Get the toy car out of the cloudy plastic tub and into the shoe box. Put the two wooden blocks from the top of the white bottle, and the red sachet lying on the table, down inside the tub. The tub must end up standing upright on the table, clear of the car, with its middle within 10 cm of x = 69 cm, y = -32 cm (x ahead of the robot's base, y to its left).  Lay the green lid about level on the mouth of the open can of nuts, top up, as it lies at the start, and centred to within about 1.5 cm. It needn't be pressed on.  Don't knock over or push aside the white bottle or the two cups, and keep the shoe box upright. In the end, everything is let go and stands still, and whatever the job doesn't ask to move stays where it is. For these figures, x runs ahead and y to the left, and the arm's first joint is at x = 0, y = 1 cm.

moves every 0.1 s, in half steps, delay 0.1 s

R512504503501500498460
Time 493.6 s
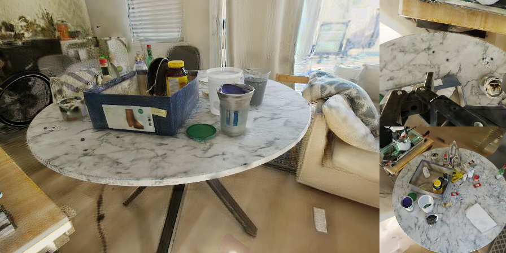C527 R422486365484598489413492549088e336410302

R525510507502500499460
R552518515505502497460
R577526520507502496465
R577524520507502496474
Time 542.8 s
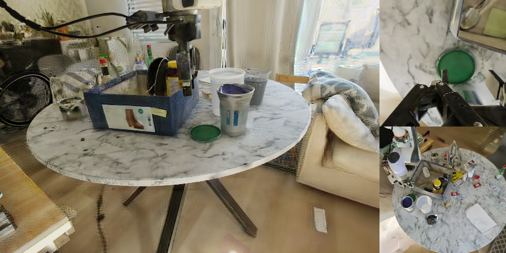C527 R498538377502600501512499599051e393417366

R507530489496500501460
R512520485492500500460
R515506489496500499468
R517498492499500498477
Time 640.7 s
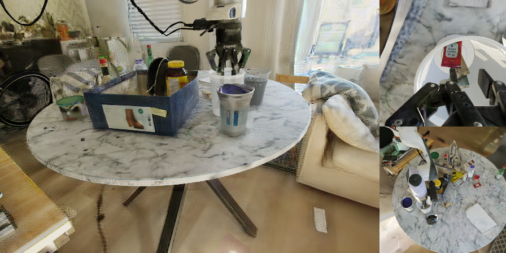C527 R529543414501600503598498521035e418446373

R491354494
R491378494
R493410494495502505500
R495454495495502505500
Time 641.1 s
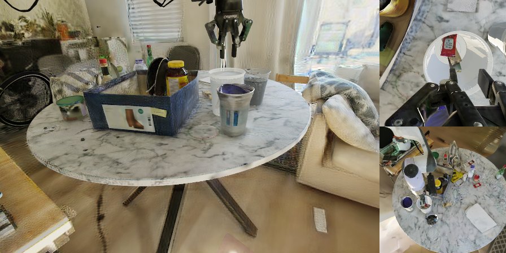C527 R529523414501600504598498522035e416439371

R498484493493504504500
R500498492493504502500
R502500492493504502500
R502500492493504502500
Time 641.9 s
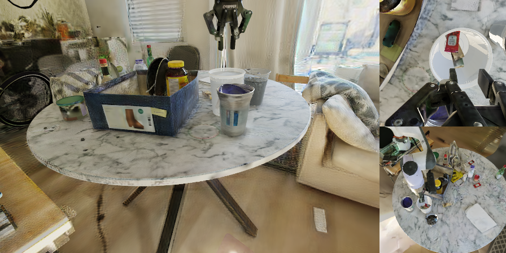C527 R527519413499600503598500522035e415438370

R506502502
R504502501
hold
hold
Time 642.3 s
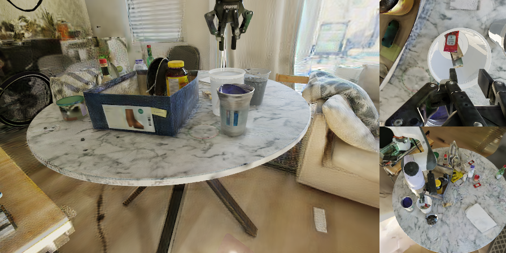C527 R528520413499600501598500521035e416440371

hold
hold
hold
hold
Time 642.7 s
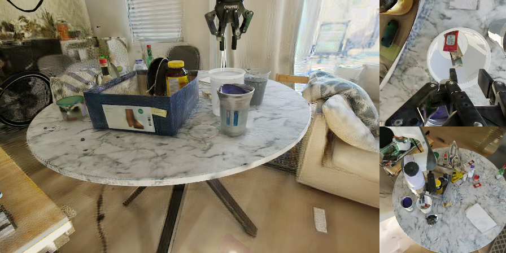C527 R528520413500600501598500521035e416440371

hold
hold
hold
hold
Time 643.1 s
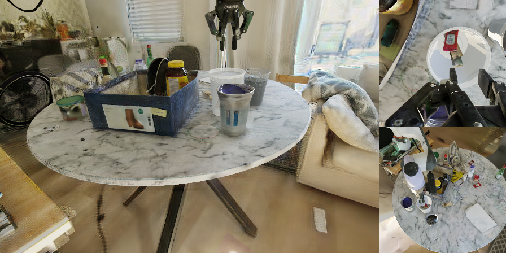C527 R528520413500600501598500521035e416440371

hold
hold
hold
hold
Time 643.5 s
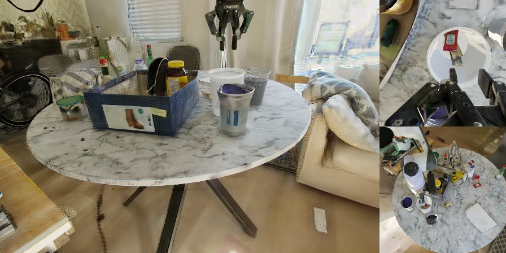C527 R528520413500600501598500521035e416440371

done
